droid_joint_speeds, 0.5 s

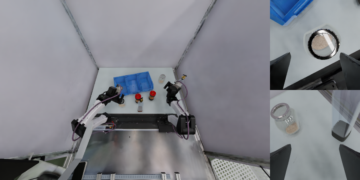R joints 0 59 25 17 26 17, 333 -368 169, 86 -43 -25, -48 -86 -16, 88. L joints -30 52 47 -49 0 -1, 192 197 155, 51 -30 -80, -48 -88 2, 88. Camera -196 20 977, 52 1 -86, 1 -100 0

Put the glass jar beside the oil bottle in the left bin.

[0.00, 0.00, 0.00, 0.00, 0.00, 0.00, 0.00, -0.11, 0.04, -0.01, -0.04, 0.01, 0.01, 0.00]
